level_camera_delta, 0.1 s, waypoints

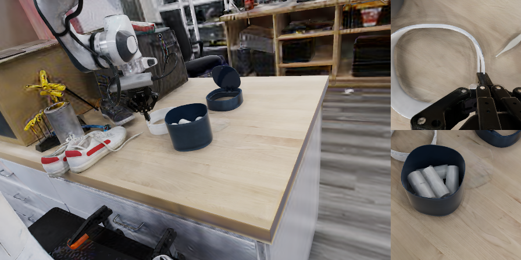R -255 375 859, 0 100 0, -100 0 1, 2. Camera 423, -10 47 88, 98 20 0

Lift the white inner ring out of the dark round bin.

R503503509500503499498
